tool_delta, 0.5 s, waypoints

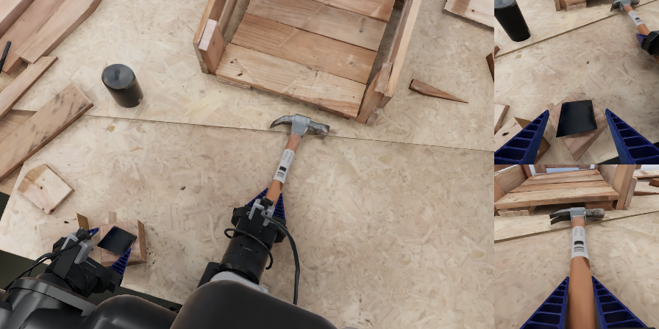R 60 1096 209, 34 40 85, 93 -1 -36, 32. L -274 989 92, 40 64 66, 86 0 -52, 79. Camera 1120, 0 97 25, 100 0 0

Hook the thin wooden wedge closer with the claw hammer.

R527500493499501501468 L501500499500500501501
